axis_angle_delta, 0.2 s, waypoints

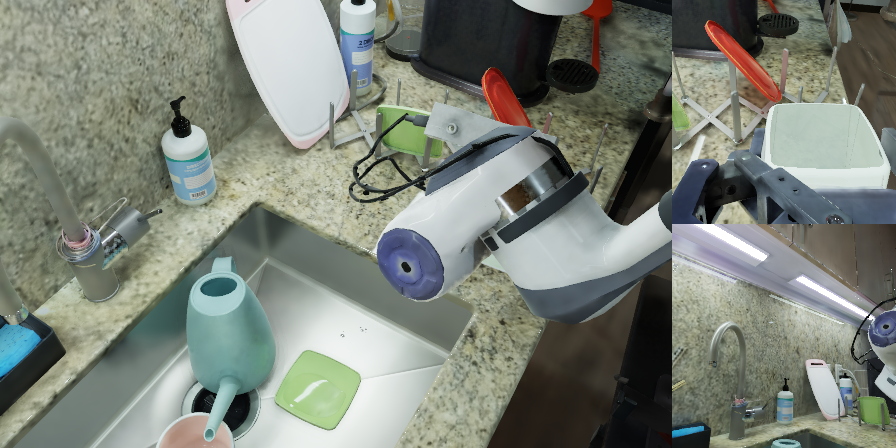R 413 -227 313, -11 -91 -41, -99 9 8, 83. Camera 359 401 871, 30 -59 -74, -89 -45 0

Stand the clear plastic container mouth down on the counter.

position: 1.7 -0.7 0.1; rotation: -0.98 -0.19 0.00 10.6; gripper: 4.2
